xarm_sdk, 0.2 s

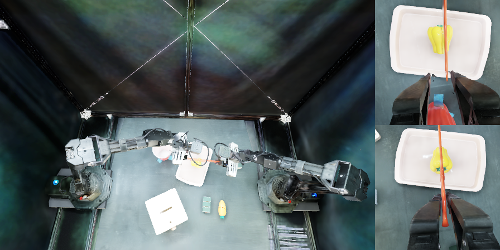R 119 -155 118, 11 65 -76, 99 -16 0, 4. L 152 -2 111, -5 -36 -93, -99 15 0, 26. Camera -163 7 1121, 43 -1 -90, 1 -100 2
right.set_servo_cartesian([119.3, -154.6, 117.8, 179.8, -40.9, 80.7])
right.set_gripper_position(58)
left.set_servo_cartesian([152.5, -2.1, 111.0, -179.9, -21.5, -98.9])
left.set_gripper_position(339)

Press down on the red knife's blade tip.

right.set_servo_cartesian([120.3, -154.7, 115.6, 179.7, -40.9, 80.8])
right.set_gripper_position(0)
left.set_servo_cartesian([147.6, -9.0, 97.0, -180.2, -21.3, -99.6])
left.set_gripper_position(322)
